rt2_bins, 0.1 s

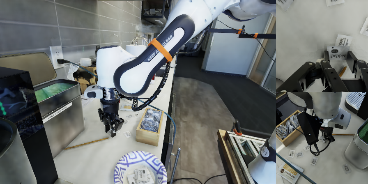R 615 74 12, 1 1 -100, -93 37 0, 37. Camera 377 469 400, 28 -87 -40, -94 -33 6

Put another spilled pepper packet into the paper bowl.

0 125 131 136 128 128 128 255
